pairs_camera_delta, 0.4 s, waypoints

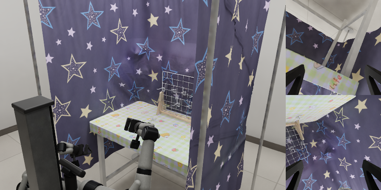R -39 162 1314, -25 -4 97, -93 -26 -25, 89. L -385 392 1638, 49 38 78, -87 29 40, 90. Base. Camera 857, 0 -94 -34

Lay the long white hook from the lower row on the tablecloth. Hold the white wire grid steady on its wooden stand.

R: position x=+7 y=-7 z=+2 rotation rx=-3.5 ry=+0.1 rz=-1.6 grip=-4 | L: position x=+5 y=-36 z=-11 rotation rx=-1.7 ry=+1.3 rz=-2.2 grip=-1 | base forward=+0 left=+0 turn_left=+0.0
